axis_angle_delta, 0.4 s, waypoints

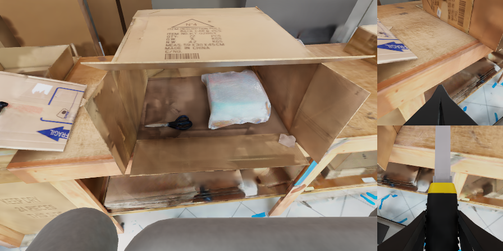R 313 -553 131, 73 24 -64, 30 -95 -2, 34. L 267 552 110, 83 -49 -26, -50 -86 1, 0. Base. Camera 64 59 541, 70 1 -71, 0 -100 -1

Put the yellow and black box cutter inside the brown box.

right position: 0.0 0.0 0.0; rotation: 0.57 0.66 -0.49 0.8; gripper: 0.0
left position: 0.0 0.0 0.0; rotation: -0.14 -0.26 -0.95 0.7
base: -2.0 0.3 1.3
